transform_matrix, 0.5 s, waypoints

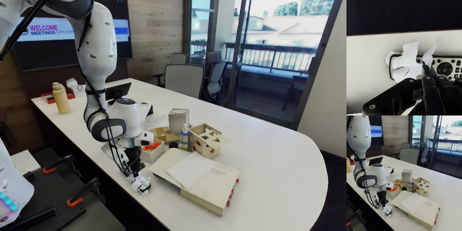R 390 -90 74, 0 1 -100, 9 100 1, 2. Camera 38 -600 645, 69 58 -43, 64 -77 -1
matrix: -0.996 0.086 0.003 0.390 0.086 0.996 0.009 -0.090 -0.002 0.009 -1.000 0.074; gripper: 0.002

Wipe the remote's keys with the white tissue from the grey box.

matrix: -0.993 0.116 0.006 0.404 0.116 0.993 -0.004 -0.012 -0.007 -0.003 -1.000 0.060; gripper: 0.000
